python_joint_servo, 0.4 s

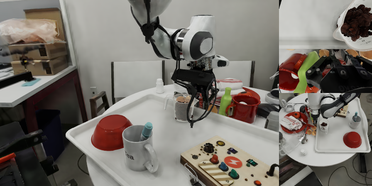R joints -5 77 9 -55 -13 136 2, 777 9 34, 7 0 -100, -8 100 0, 23. Camera 159 -364 396, 58 72 -39, 76 -65 -6
arm.servo_j([-0.084, 1.344, 0.151, -0.960, -0.220, 2.367, 0.029])
arm.gripper.move(0.023)

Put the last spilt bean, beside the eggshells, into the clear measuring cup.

arm.servo_j([-0.086, 1.355, 0.148, -0.955, -0.220, 2.382, 0.025])
arm.gripper.move(0.031)
